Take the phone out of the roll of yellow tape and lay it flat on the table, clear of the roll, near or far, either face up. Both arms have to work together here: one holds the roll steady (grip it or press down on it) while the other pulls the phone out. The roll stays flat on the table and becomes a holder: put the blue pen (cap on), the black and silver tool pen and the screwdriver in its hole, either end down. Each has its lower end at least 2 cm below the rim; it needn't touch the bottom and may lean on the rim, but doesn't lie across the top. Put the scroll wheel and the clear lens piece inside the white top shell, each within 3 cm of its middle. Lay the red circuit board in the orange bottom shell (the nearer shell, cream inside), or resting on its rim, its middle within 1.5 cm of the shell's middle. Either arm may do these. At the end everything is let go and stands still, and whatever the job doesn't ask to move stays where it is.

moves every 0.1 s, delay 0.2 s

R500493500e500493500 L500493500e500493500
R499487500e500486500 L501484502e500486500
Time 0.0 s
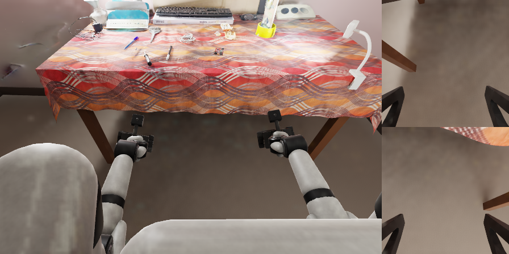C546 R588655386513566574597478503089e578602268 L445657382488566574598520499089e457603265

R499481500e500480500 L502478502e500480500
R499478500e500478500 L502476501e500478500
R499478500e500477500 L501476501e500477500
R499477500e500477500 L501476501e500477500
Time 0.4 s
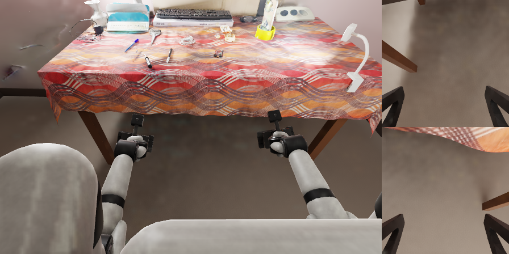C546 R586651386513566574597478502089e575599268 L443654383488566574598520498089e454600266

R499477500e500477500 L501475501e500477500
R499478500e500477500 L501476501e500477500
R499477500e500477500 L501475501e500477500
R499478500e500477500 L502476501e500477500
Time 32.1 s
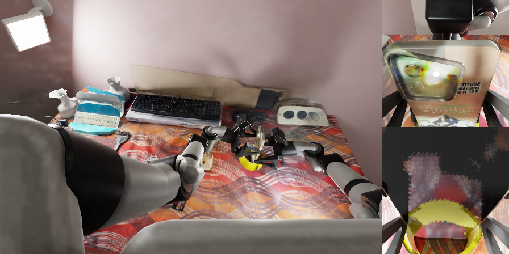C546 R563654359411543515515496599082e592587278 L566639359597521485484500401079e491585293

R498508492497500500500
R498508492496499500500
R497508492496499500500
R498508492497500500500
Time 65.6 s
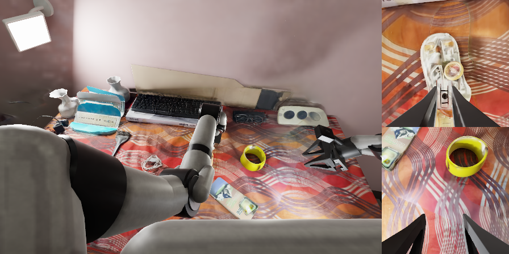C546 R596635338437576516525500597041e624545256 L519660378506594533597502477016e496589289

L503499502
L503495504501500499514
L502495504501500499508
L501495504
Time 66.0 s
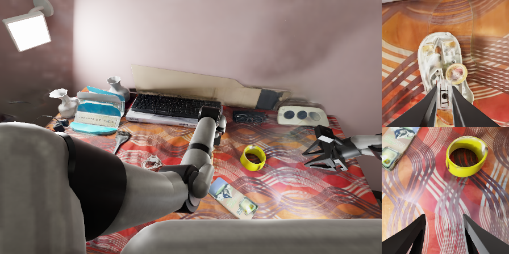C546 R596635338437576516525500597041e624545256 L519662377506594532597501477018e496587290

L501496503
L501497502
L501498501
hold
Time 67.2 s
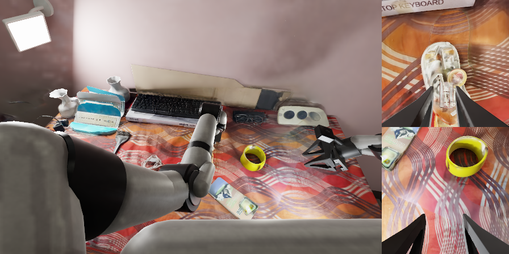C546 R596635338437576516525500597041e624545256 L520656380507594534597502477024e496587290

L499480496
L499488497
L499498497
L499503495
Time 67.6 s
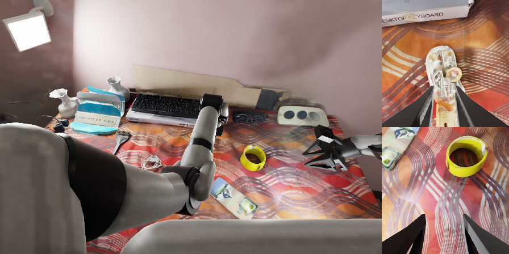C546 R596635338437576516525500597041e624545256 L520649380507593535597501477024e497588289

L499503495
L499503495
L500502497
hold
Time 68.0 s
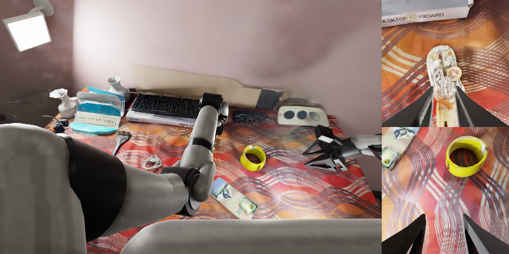C546 R596635338437576516525500597041e624545256 L520650379507594534597501477024e496588289

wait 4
R486500497500495498500 L488497492
R473501494500490495500 L477496483
R453501492501482493509 L458498472500499500504
R444503490501478491509 L447501463
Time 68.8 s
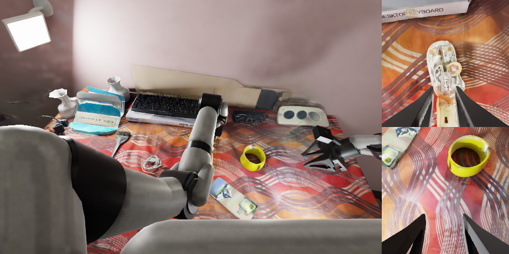C546 R592635336439578512519499598041e624546257 L517648376507594534597501476024e492593285

R436504487501476491512 L441501460499500500506
R435503486501475491507 L441500460
R435503487502475491510 L442498460499500501506
R434503489503475491508 L433496459500498503505e434507464
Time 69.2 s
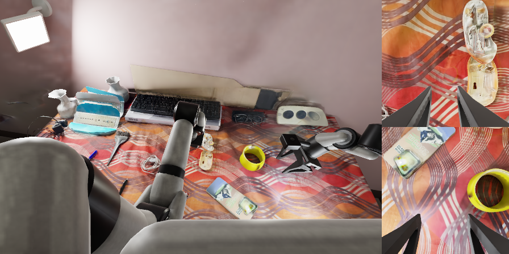C546 R569638332450587496486497599054e622553259 L499647362511594533597497476029e476603272

R434504489503475491509 L428497458500498504500
R434504489504475492506 L435501457499499503500
R433502490505476493500 L442501458
R434501492507476493500 L443498460
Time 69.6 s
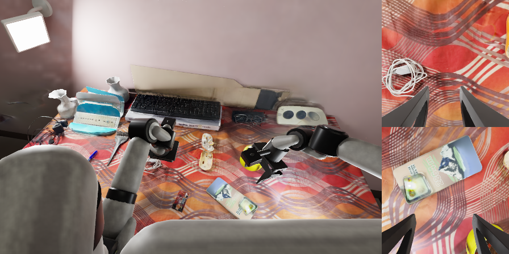C546 R545643326467593484453498588065e614567264 L474647345508594533598499478033e453604257

R435504492508476493500 L443502460
R437507492508476493500 L445503459e463481452
R437508491508475493500e458511534 L448505461e467477454
R437507492508475493500e455504537 L451507463500500502500
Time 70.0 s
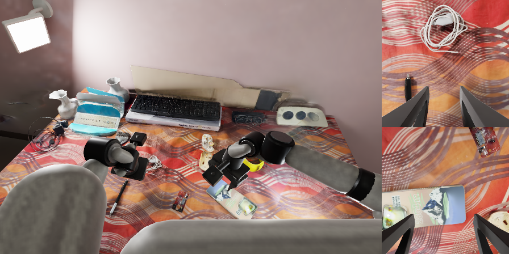C546 R520647321483597485426497567066e600579274 L452648330509594533598498479033e437600240

R443507494509477494500 L467516476
R447508496508480495500 L483524488e484483489
R463516492505486496500 L494517496e488488499
R476523488502492498500e476499511 L493504499
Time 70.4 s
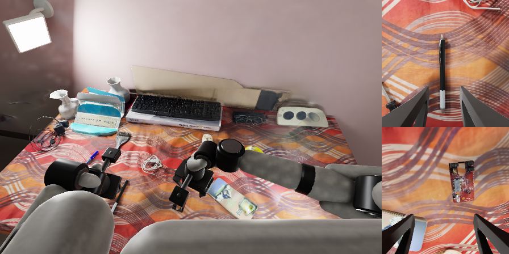C546 R497652317495600492408499540066e584583283 L439654320508594534598499479033e429593227

R491515494501497499500e490495507 L497497502
R499505499 L498497503
R499496504 L498497503
R499496502 L498497503
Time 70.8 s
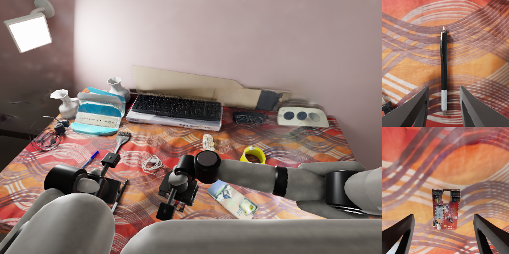C546 R492659313499600493406501533066e576584287 L437656319508594532598500478033e427591227

R499497501 L498497502
R499497501 L499497502
R499497501 L499498501
R499498500 L500498501
R499498500 L500498501
R499498500 L500498500
R500498500
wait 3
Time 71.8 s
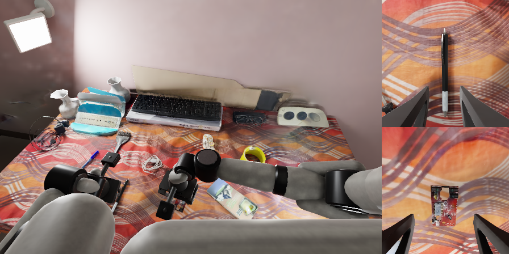C546 R492658314498600494406500533066e576585287 L437655319507594533598500478033e427591227

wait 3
R499508497500502500500
R498518493500503501500
R498524488
R498523486
R497515489e494501499
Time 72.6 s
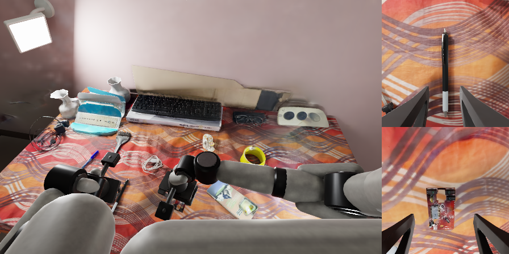C546 R491663313497600494407499536066e576586286 L437655319507594533598500478033e427591227

R498509494e495498502
R500507498
R500507500
R500505500500500499463
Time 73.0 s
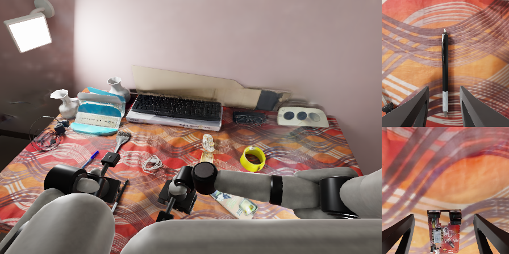C546 R491668310497600494407499536066e574587285 L437655319507594533598500479033e427591227

R500502498500500499463
R499501497500499499476
R499501497500499499494
R500501497500499500494
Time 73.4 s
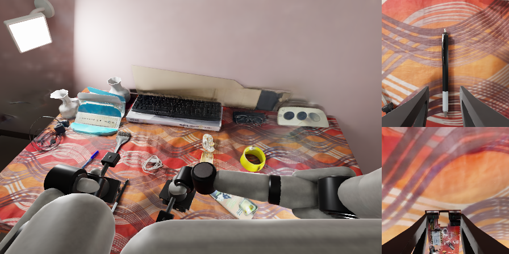C546 R490669311497600494407499536035e574587285 L437655319507594533598500479033e427591227

R501501498500500499494
R501501498500500499504
R502501498
hold
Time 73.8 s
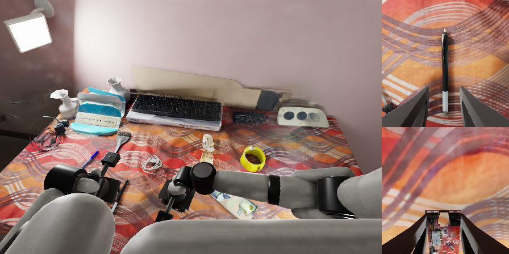C546 R490669311497600494407499536035e573587285 L437655319507594533598500479033e427591227

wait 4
R500487499
R500475499
R504465510
R510464523500499500500
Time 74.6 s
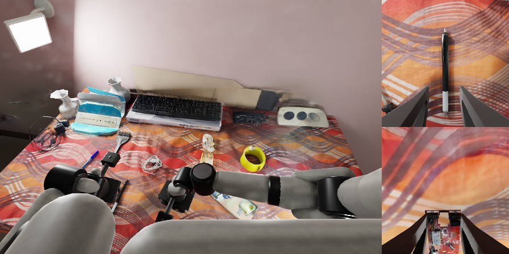C546 R490666309497600494407500536035e575586286 L437655319507594533598500479033e427591227

R522472542501498500500
R529478553501496500500e511469520
R533483559501497500500e507468521
R533484561501497500500
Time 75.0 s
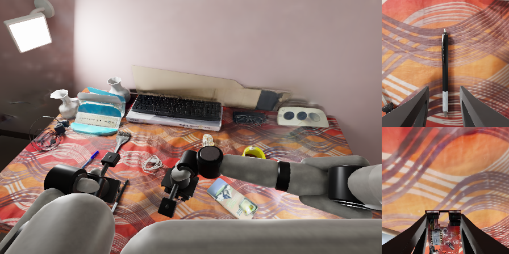C546 R496657320497600493405500532035e578580290 L437655320507594533598500478033e427591227

R529483561501497501500
R527485558501496501500
R522486555501496502500
R519486555501496503500
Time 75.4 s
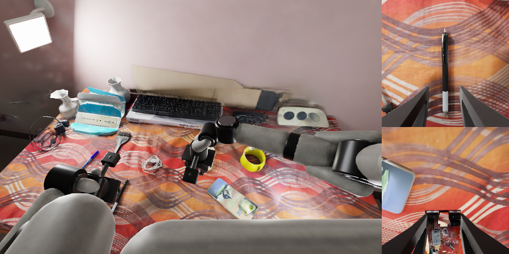C546 R512655343501600492404503528035e577571296 L437655320507594533598500478033e427591227

R512495538502496502500
R504503521502497502500
R494502506501497502500
R493496503
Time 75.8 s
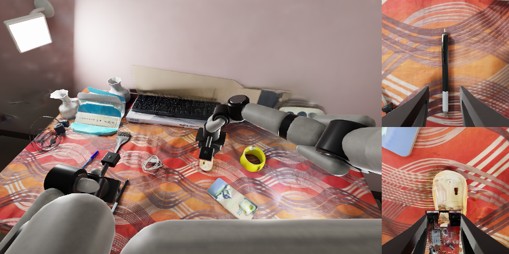C546 R520656357500600493403502523035e571568301 L437655320507594533598500478033e427591227

R494492505
R495492504
R495492505
R495492505
R495493504
R497494502
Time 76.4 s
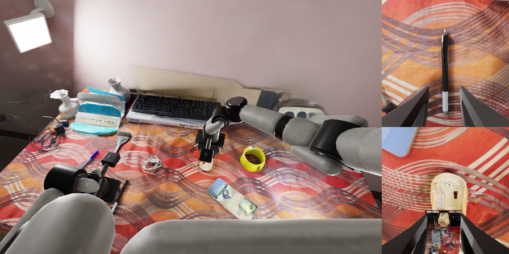C546 R519656357500600492403501523035e570568301 L437655320507594533598500478033e427591227

R498495502
R500497502
hold
hold
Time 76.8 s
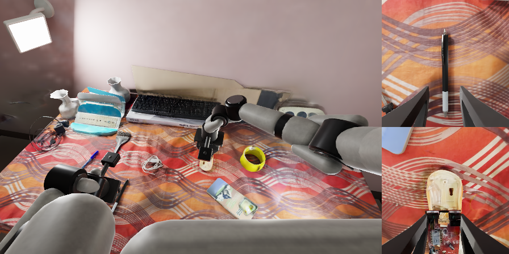C546 R518655358499600493403500523035e570568301 L437655320507594533598500478033e427591227

hold
R499506491499499500500
R498512483499498500500
R496516480500497500500
R500519481
R504516490499499499500
R503513495
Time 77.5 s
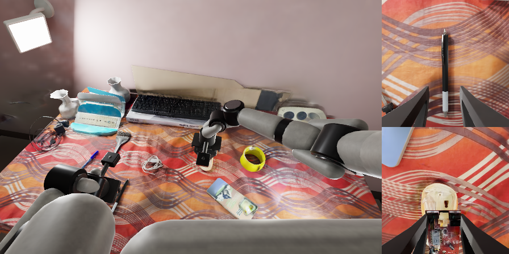C546 R515659353498600493402499520035e570570300 L437655320507594533598500478033e427591227

R502513496
R497511497
R497507497
R499503498
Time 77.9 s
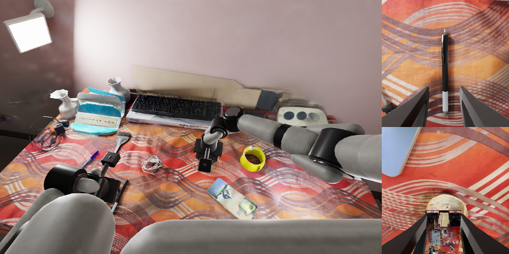C546 R517664352499600493402500519035e570572299 L437655320507594533598500478033e427591227

R500501498500500500514
R500501498500500500510
R500501498500500500507
R500501498
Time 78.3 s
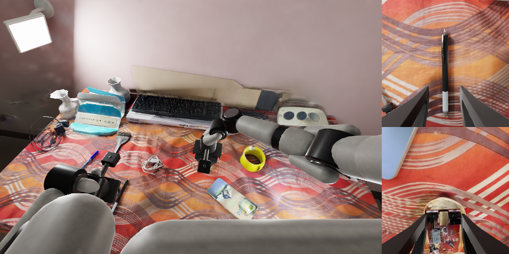C546 R517665352499600493402500519045e569572299 L437655320507594533598500478033e427591227

hold
hold
hold
hold
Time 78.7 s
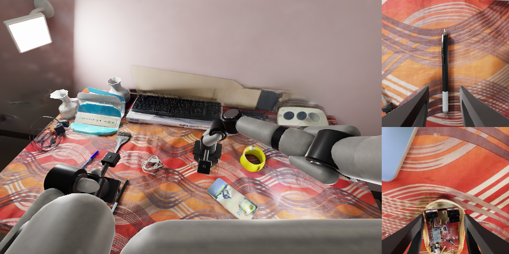C546 R516665351498600493402500519045e570572299 L437655320507594533598500478033e427591228

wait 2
R500486500 L501509505
R500474500 L502519509
R511466500499504499500 L500525511
R523464502500507499500 L497521513500498501500
R546472497499514498500 L499514510
R562480493498520498500 L499508507
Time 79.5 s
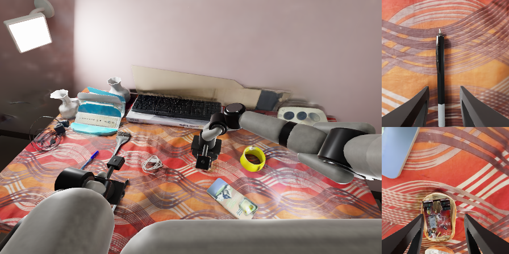C546 R516653351495600493403496523045e578569297 L438665322508594532598499478033e427592231

R573485490496523498500 L498506504
R574484490496524498500 L498507502
R569482491497524499500 L498505501501500501473
R566481492498523500500 L499501501501500500473
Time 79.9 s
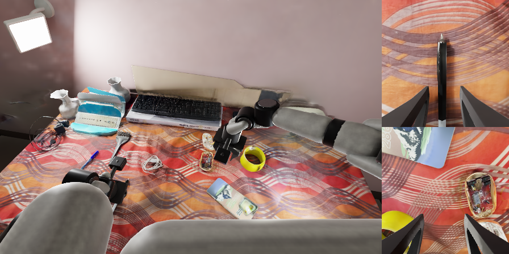C546 R539646348493599491413498550045e597561289 L438668323507594532598499479033e428593233

R567482492498523501500 L499500500500500500485
R567482493499524501500
R567483492499525500500
R566484491498524501500
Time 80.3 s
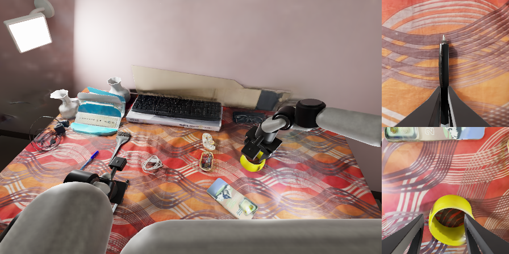C546 R564640344488599491433499574045e610550279 L438668324507594533598500479007e428593233

R565484491498524502500
R566486492499524502500
R568489490499525501500
R568489489498525501500
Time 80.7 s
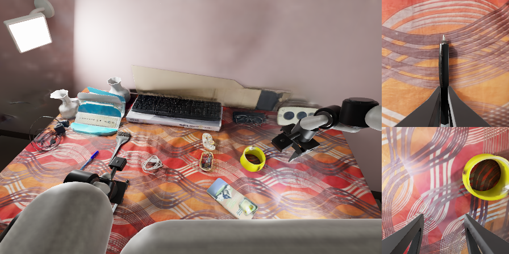C546 R587635341483598494460498592045e617540269 L438668324507594533598500479007e428593233

R556489491498521501500
R546490494499517501500
R523494497500509501500
R509497499500503501500
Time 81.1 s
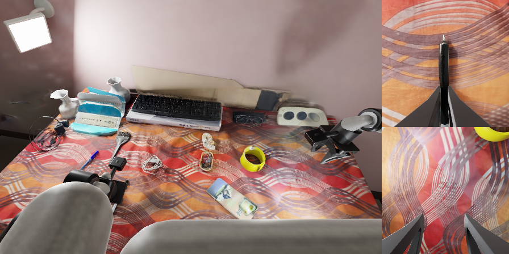C546 R610631338480598498489500599045e620534264 L438668324507594533598500479007e428593233

R501498501
R500498501
R501498501
R501498500
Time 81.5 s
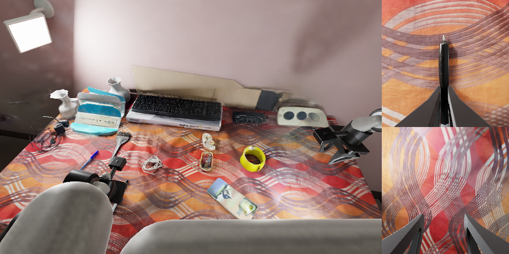C546 R612631338480598498490500599045e620533263 L438668324507594533598500479007e428593233

R501498500
hold
hold
hold
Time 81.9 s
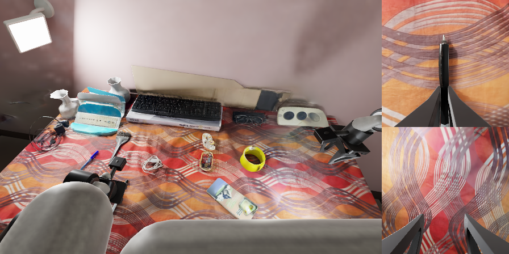C546 R612631338480598498490500600045e620533263 L438668324507594533598500479007e428593233

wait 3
L501486500
L501474500
L513464504503502499500
L524464507505504499500
L543473508507506498500
L555479512509507497500
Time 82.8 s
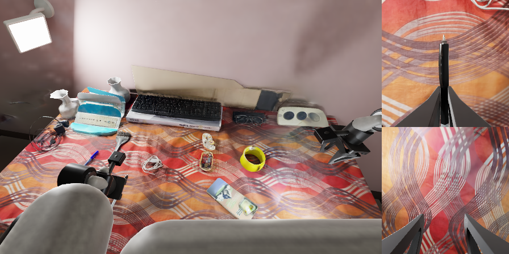C546 R612631338480598498490500600045e620533263 L442658325509593535597500477007e429593232

L565481514511508495500
L560476520513508496500
L559474522513508496500
L560475520512508496500
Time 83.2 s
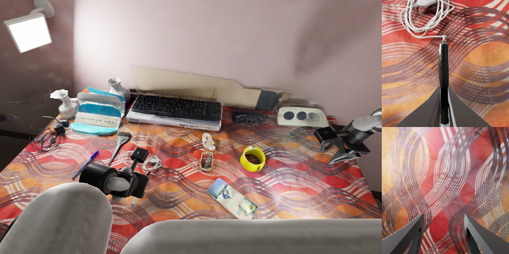C546 R612631338480598498490500600045e620533263 L465654328518588543594498466007e433597233

L559476520513507496500e520512512
L559476521513507496500e523513513
L562477519512508494500
L562477520512508493500
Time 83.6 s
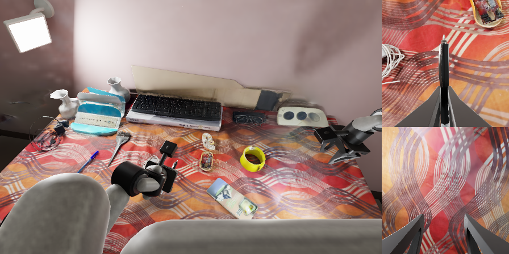C546 R612631338480598498490500600045e620533263 L490648334527580553589499455007e438600238

L558481520511507494500
L560481519511507494500e528509518
L560481520511507493500e531509517
L562482519510507492500
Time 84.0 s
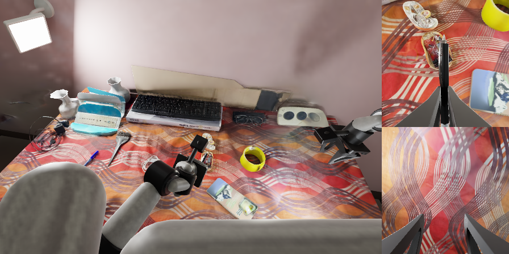C546 R612631338480598498490500600045e620533263 L515643339540570559583500444007e447604245

L562483519510508492500
L562482519510508492500
L561482519510508492500e535503519
L561482518510507492500e538501518
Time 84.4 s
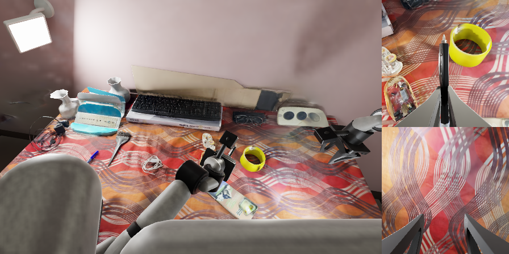C546 R612631338480598498490500600045e620533263 L540640345554558561576499435007e459607253

L552484515508506493500
L543485513506505494500
L521487511504502496500
L508489506502500498500
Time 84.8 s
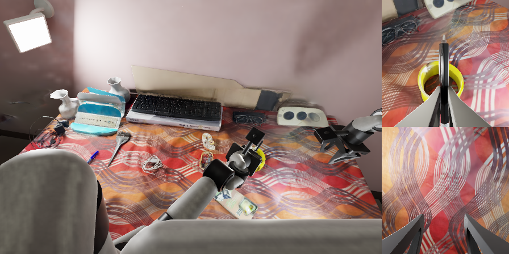C546 R612631338480598498490500600045e620533263 L561638350564547561569500428007e470607259

L500492503
L499493503
L499494503
L499494503
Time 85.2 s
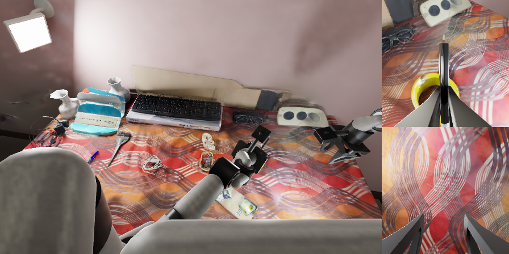C546 R612631338480598498490500600045e620533263 L563637351565546561568500427007e472607261

L499494503
L499495502
L499496502
L499498501
L500498501
L500498500
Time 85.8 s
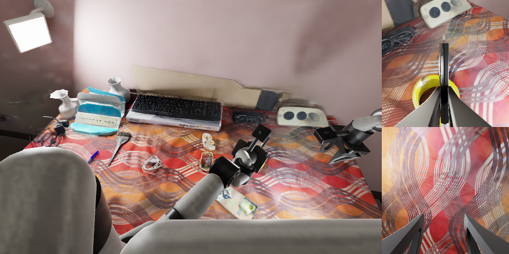C546 R612631338480598498490500600045e620533263 L563636351565545561568500427007e472607261

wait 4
L509502510
L517505520
L523510527
L524512528
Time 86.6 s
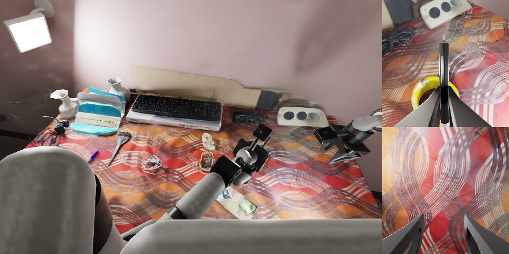C546 R612631338480598498490500600045e620533263 L566638354564546561569500428007e476606263

L517521516
L508527506
L502526499
L498524497
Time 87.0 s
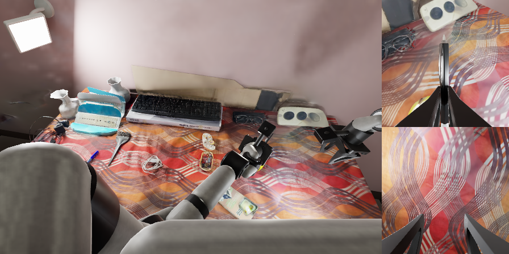C546 R612631338480598498490500600045e620533263 L572644362565543562569501428007e484604269

L499517497
L500515496
L501509496
L501504497
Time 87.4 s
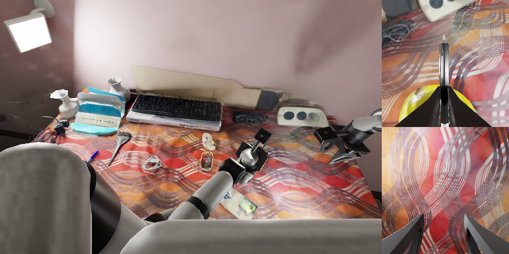C546 R612631338480598498490500600045e620533263 L571652362564544562569501428007e485603270

L501501498500501499510
L502500499500501499510
L501502498499501500507
L500502498
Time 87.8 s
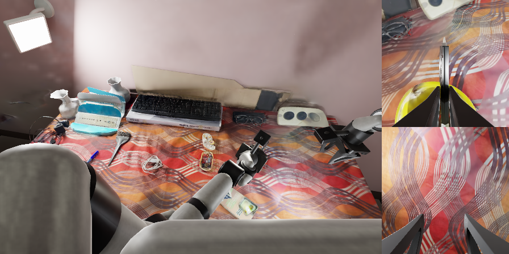C546 R612631338480598498490500600045e620533263 L571653361565544562569501427016e486603270

hold
hold
hold
hold
